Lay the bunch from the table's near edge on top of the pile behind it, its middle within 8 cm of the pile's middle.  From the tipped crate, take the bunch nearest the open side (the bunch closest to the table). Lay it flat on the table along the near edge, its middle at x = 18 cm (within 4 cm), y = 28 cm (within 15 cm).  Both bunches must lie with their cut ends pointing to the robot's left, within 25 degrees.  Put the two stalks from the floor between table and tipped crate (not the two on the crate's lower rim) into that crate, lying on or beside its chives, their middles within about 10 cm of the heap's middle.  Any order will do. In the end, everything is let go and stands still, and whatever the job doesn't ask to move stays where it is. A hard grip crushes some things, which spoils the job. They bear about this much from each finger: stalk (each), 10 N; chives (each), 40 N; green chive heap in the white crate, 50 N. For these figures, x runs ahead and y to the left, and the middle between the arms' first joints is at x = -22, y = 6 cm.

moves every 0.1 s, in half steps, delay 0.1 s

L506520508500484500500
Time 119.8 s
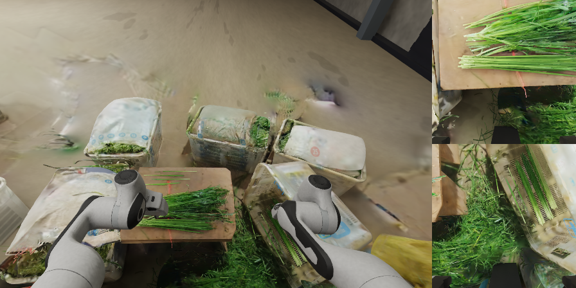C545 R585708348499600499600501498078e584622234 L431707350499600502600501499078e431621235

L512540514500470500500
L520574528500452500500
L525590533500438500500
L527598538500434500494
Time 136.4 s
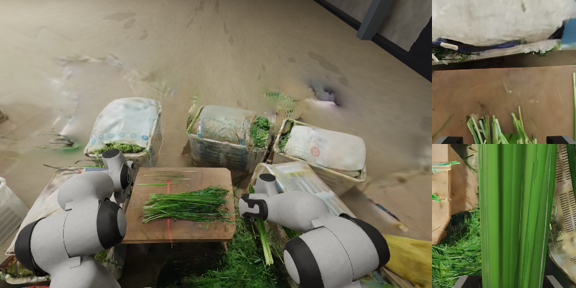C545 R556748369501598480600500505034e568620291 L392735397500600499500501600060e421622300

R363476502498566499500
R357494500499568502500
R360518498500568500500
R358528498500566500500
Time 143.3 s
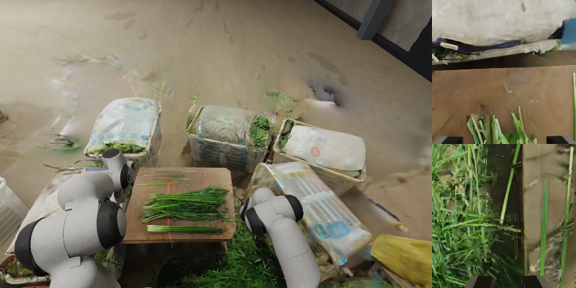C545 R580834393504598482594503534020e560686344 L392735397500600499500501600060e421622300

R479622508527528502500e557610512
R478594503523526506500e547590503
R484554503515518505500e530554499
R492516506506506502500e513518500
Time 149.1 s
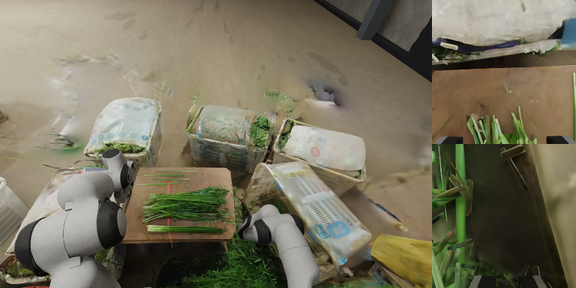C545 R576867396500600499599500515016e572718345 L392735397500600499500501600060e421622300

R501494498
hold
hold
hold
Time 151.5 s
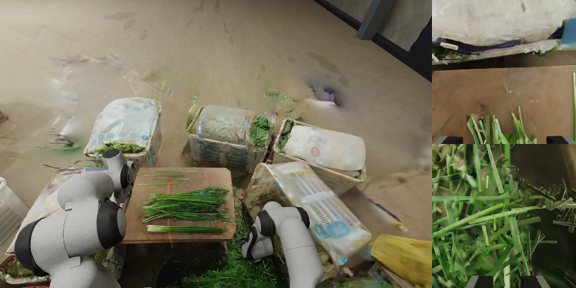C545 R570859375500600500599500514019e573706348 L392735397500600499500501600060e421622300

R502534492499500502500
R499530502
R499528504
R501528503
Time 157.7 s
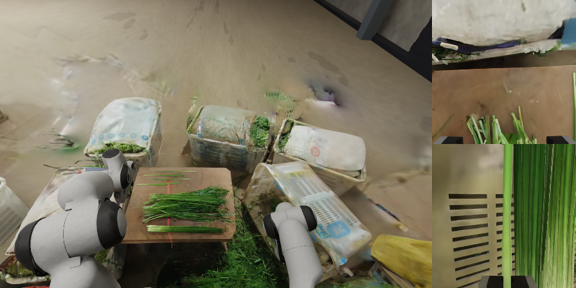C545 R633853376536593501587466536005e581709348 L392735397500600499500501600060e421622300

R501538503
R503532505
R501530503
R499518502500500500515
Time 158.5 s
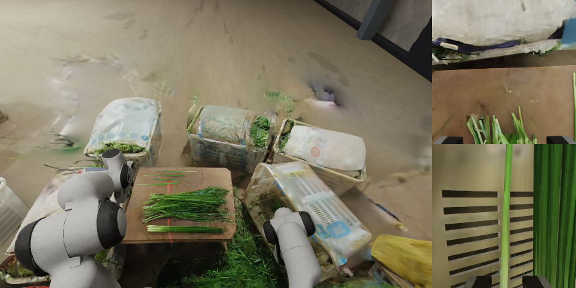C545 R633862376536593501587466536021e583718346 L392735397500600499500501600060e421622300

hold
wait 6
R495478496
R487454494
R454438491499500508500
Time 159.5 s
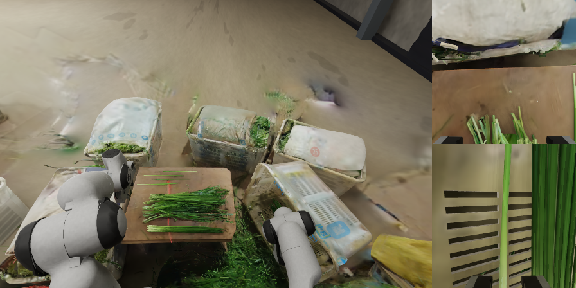C545 R632859376536593501587466536020e582715347 L392735397500600499500501600060e421622300

R427440491498500514500
R395468493496500526500
R381490497493500534500
R383504498493500535500
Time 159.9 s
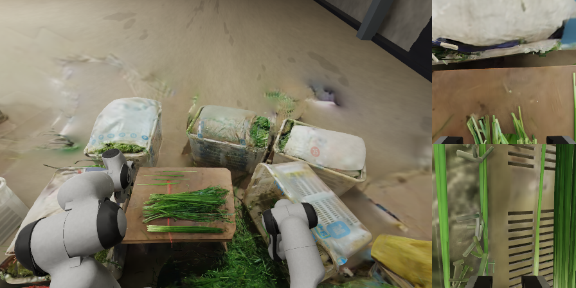C545 R614850375524597499591478536020e581701349 L392735397500600499500501600060e421622300

R397500500494500532500
R425498499495500522500
R444500499497500516500
R481500500500500506500
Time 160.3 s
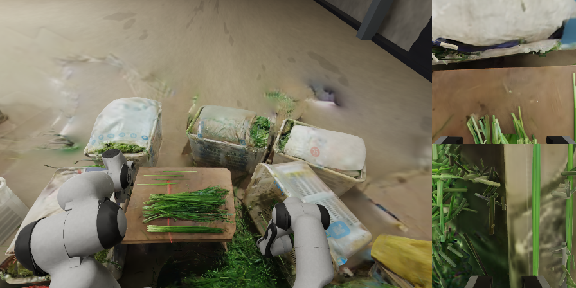C545 R594850375504600495593498537020e590696349 L392735397500600499500501600060e421622300

R496500501
R504500501
hold
hold
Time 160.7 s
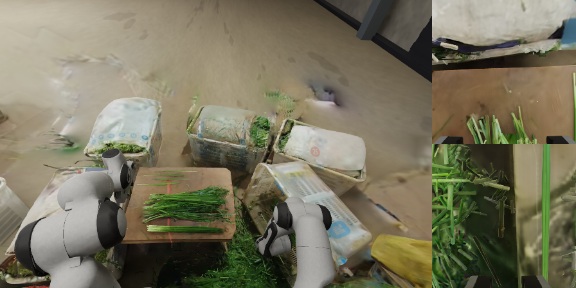C545 R593850375502600495593500537020e591696349 L392735397500600499500501600060e421622300

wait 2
R491506510e500506500
R462516534501498503500e494520500
R426530566503496505500e483540501
R395538590504498506500e473556500
R384536597508500502500e468564496
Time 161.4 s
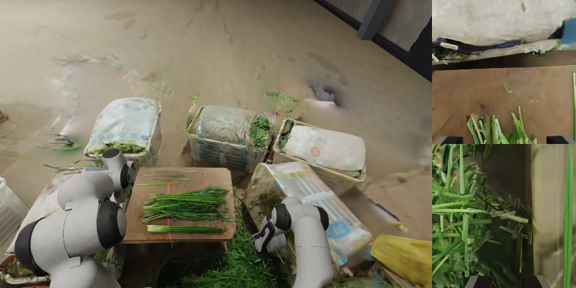C545 R582853384499600497592502539020e589700349 L392735397500600499500501600060e421622300

R392530593508502501500e471564493
R408522582508504501500e475558492
R428514565506504500500e480548491
R458510539e487530494
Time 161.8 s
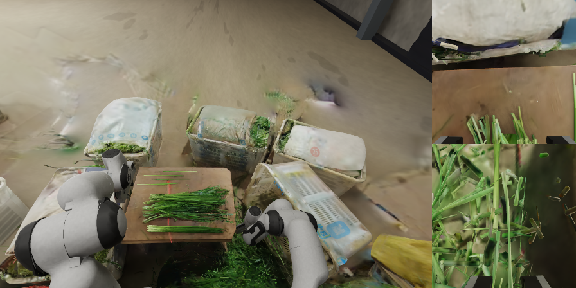C545 R560858402498600503593501537020e583711348 L392735397500600499500501600060e421622300

R487506515e497514497
R501502503
hold
hold
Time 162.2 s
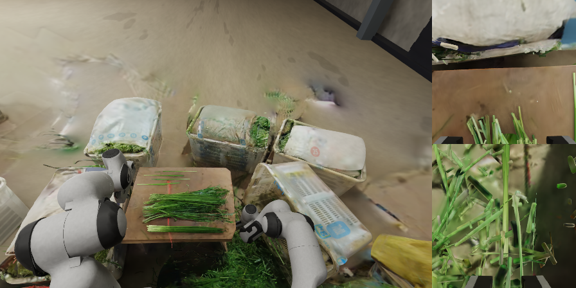C545 R557858405499600504593500537020e581715347 L392735397500600499500501600060e421622300

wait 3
R497512510502502501500
R494524519
R494536519
R496536511500502500500
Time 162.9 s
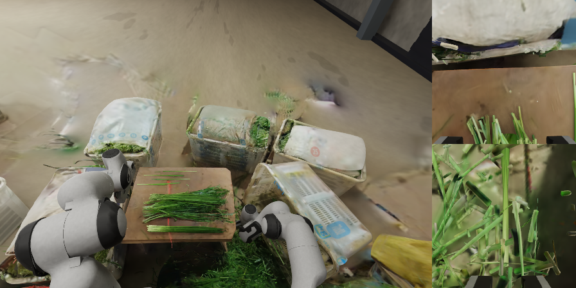C545 R556861407498600505593500536020e581718346 L392735397500600499500501600060e421622300

R500530506
R501528503
R499528502
R499528502
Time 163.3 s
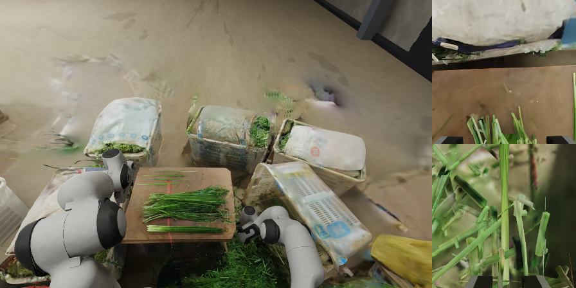C545 R556867408498600505593500535020e581726343 L392735397500600499500501600060e421622300

R499516504
R499504504
hold
hold
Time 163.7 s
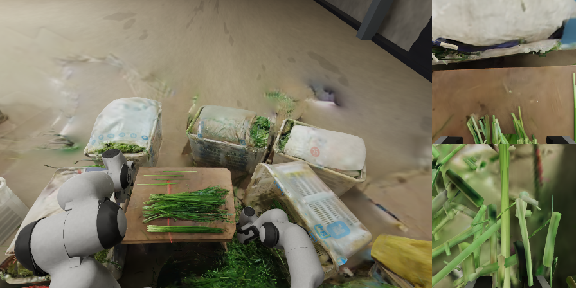C545 R556870408498600506594500535020e581730342 L392735397500600499500501600060e421622300

hold
hold
R501502498
R501504498
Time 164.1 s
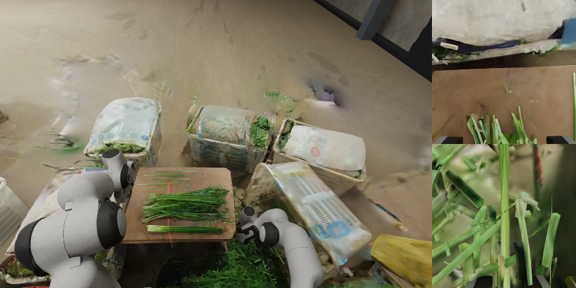C545 R556870408498600505594500535020e581730342 L392735397500600499500501600060e421622300

R500506500
R500508500
R500508500
R500500500
R500500500
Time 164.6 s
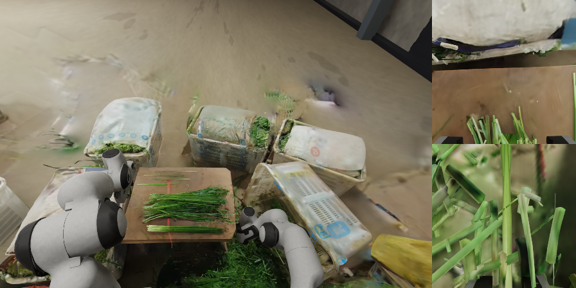C545 R556871407498600504594500535020e580730342 L392735397500600499500501600060e421622300

hold
hold
hold
hold
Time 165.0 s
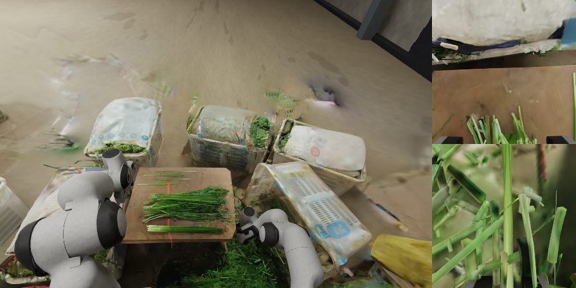C545 R555870407498600505594500535020e580730342 L392735397500600499500501600060e421622300

hold
hold
hold
R500502500
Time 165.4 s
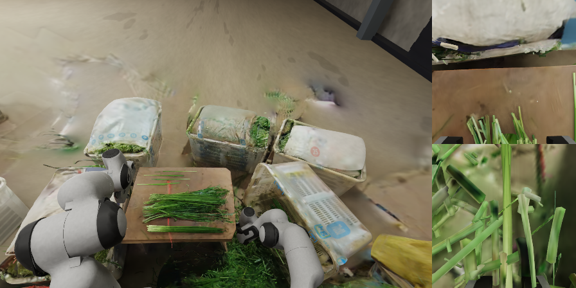C545 R556871407498600505594500535020e580730342 L392735397500600499500501600060e421622300

R499504502
R501506503
R501506503
R500500500
R500500500
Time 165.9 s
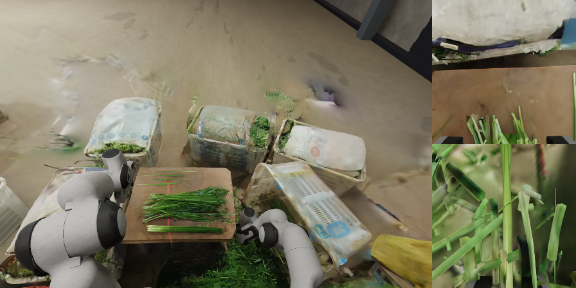C545 R556871407498600505594500535020e580730342 L392735397500600499500501600060e421622300

hold
hold
hold
Re513502500
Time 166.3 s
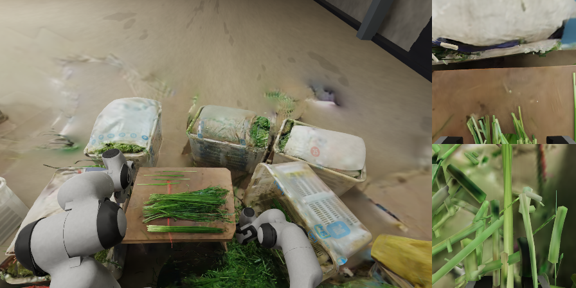C545 R555871407498600506594500535020e579730342 L392735397500600499500501600060e421622300

hold
R502498501e497496501
R497498501500500500488e487496500
R494498500500500500488
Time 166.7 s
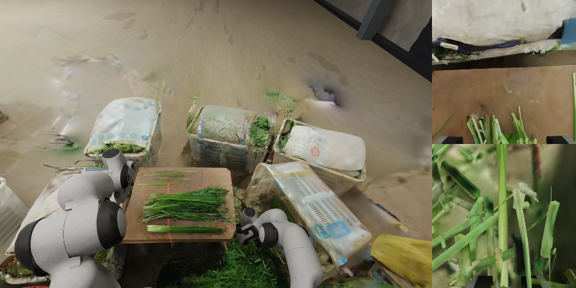C545 R556871407498600505594500535014e580729342 L392735397500600499500501600060e421622300

hold
R506500502
hold
R492500499
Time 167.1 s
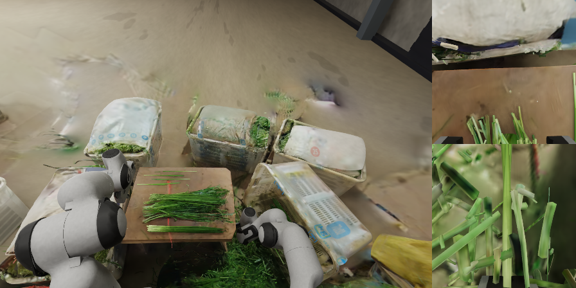C545 R556871407498600505594500535006e579729342 L392735397500600499500501600060e421622300

hold
R504500501
hold
hold
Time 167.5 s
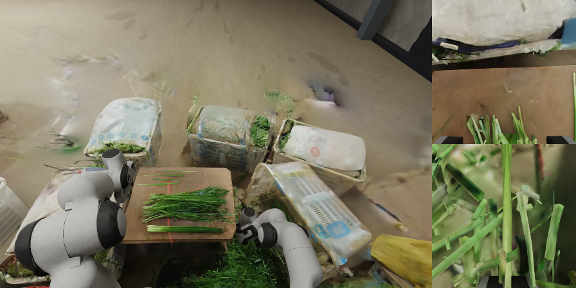C545 R556870407498600505594500535006e579729342 L392735397500600499500501600060e421622300

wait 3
R504498493
R507496484
R510496476
R509496473
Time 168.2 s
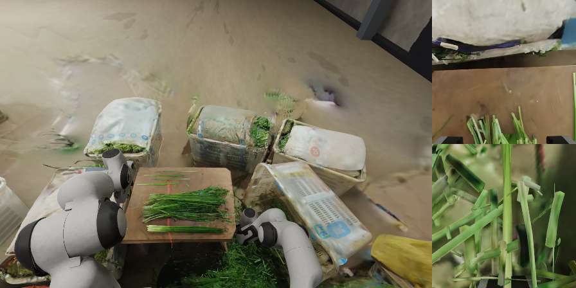C545 R557870405498600505594500535006e579728342 L392735397500600499500501600060e421622300

R509498473
R509498473
R509496473
R508496475
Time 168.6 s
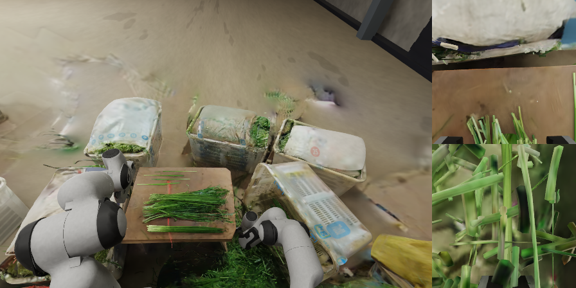C545 R558871399498600505594500535006e579725344 L392735397500600499500501600060e421622300

R505496485500500500515
R501498496500500500515
R499498502500500500507
hold
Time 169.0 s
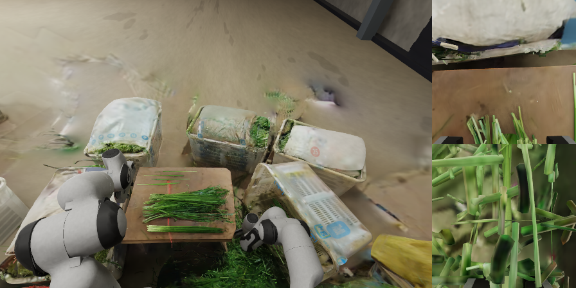C545 R559870397498600505594500535022e579723344 L392735397500600499500501600060e421622300

hold
hold
hold
hold
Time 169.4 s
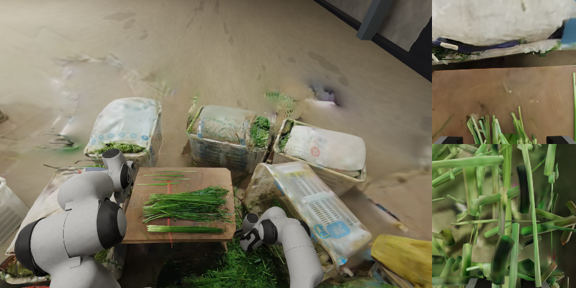C545 R559870397498600505594500535019e579723344 L392735397500600499500501600060e421622300

R496492511
R491484522
R488486530
R489494528
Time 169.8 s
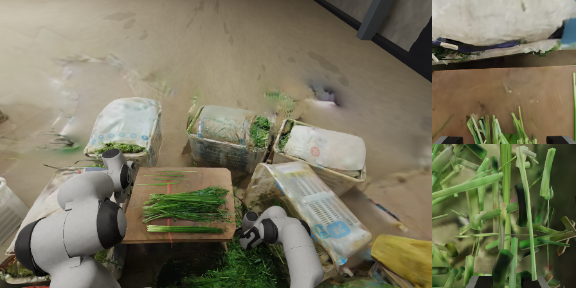C545 R558868400498600505594500535019e579723344 L392735397500600499500501600060e421622300

R495504515
R499506504
R501504498
hold
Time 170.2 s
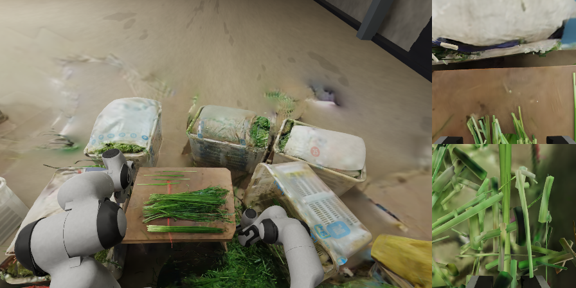C545 R557868403498600504594500535019e579723344 L392735397500600499500501600060e421622300

hold
hold
R500502500496500499500
R502502501493498496500
R501506503493498496500
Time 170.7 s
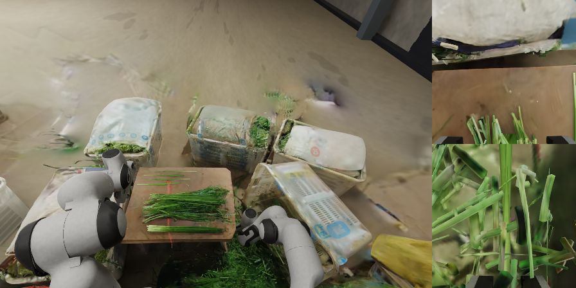C545 R557868402499600503594500535019e579724344 L392735397500600499500501600060e421622300

R501512504
R500512500
R500510500
R500504500
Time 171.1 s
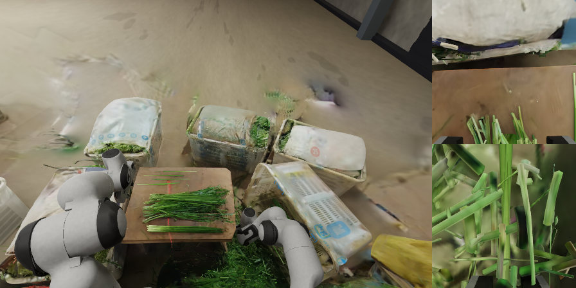C545 R557870403500600501593500536019e579726343 L392735397500600499500501600060e421622300

R500506500
R501508498
R500506500
R499504502
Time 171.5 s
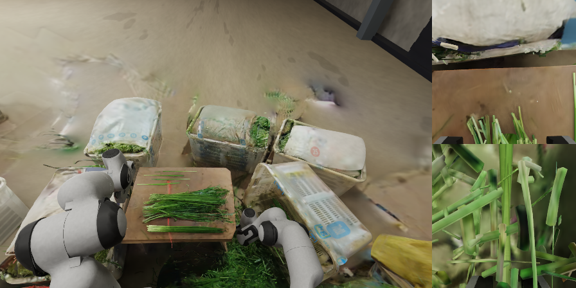C545 R557871403500600501593500536019e579727343 L392735397500600499500501600060e421622300

R499506502
R500508500
R500500500
hold
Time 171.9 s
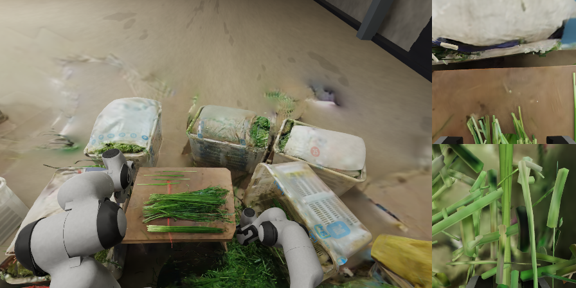C545 R557871403500600500593500536019e579727343 L392735397500600499500501600060e421622300

R501498498
hold
hold
hold
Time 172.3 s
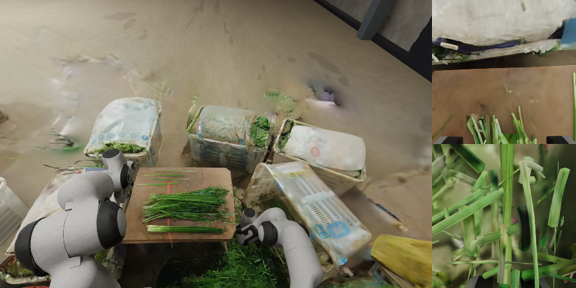C545 R557871403500600501593500536019e579727343 L392735397500600499500501600060e421622300

hold
hold
hold
R500498500500500500488
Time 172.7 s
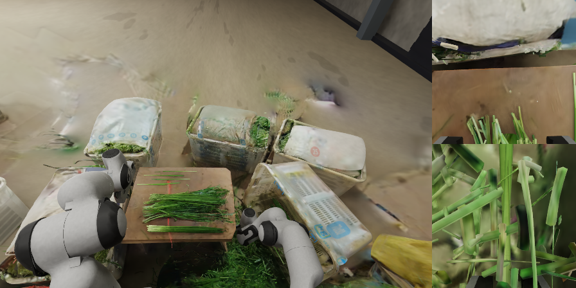C545 R557871403500600501593500536019e579727343 L392735397500600499500501600060e421622300

R500498500500500500488
hold
hold
hold
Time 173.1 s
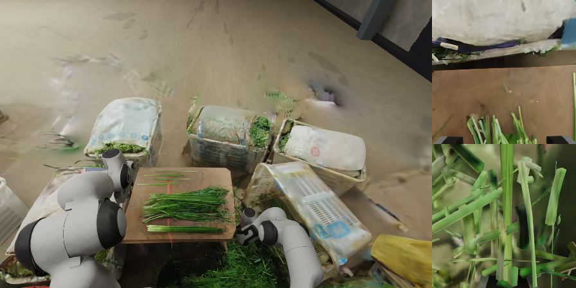C545 R557870403500600501593500536006e579725343 L392735397500600499500501600060e421622300

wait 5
R509478499
R516454497
R533432488498500499500
R545428479497500497500
R565442460496500494500
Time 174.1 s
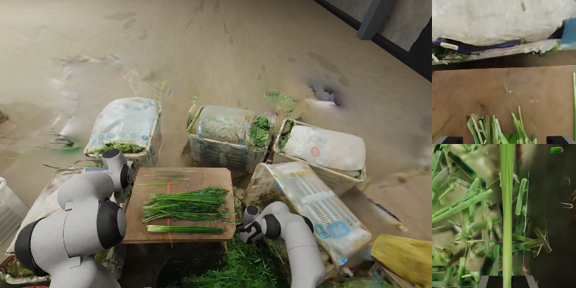C545 R562861402501600500593499536006e581715347 L392735397500600499500501600060e421622300

R576452449496498494500
R583462445496498492500
R586464448496498492500
R591474454497500489500
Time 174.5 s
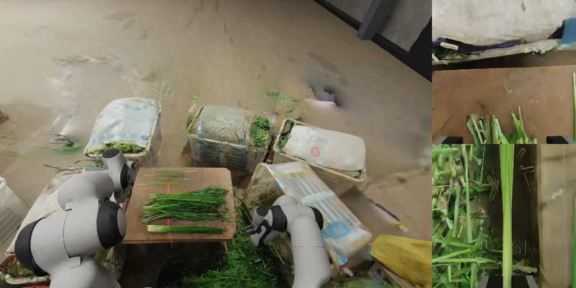C545 R579851392506600497593495537006e586701349 L392735397500600499500501600060e421622300

R591482458498500487500
R596494462502500482500
R595500466504500480500
R594504470506498481500
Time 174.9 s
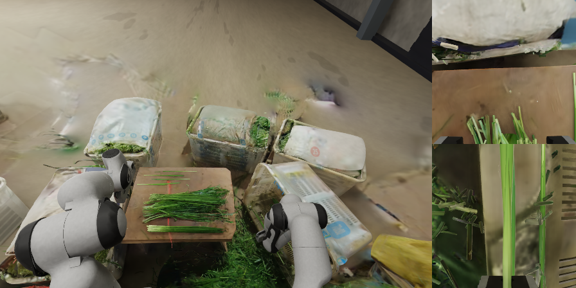C545 R600848384517598496592485536006e586696349 L392735397500600499500501600060e421622300

R597510468506500483500
R598510469504500482500
R598508471504500480500
R569506481505500485500
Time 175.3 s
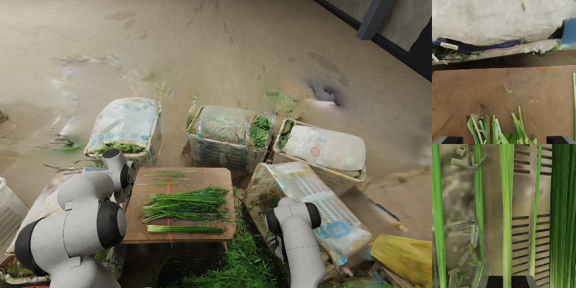C545 R621849377530595499589472536006e582701349 L392735397500600499500501600060e421622300

R549506486504500489500
R521504494
R508500501
hold
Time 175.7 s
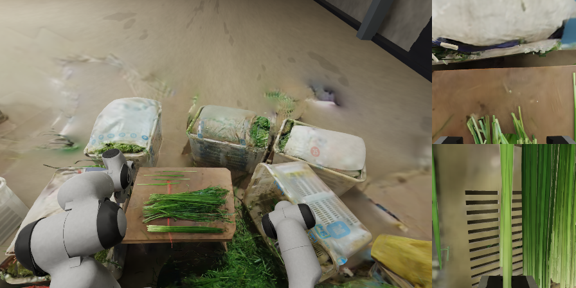C545 R630850374536593501587466535006e579706348 L392735397500600499500501600060e421622300

hold
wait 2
R500516500
R500530500
R499540502
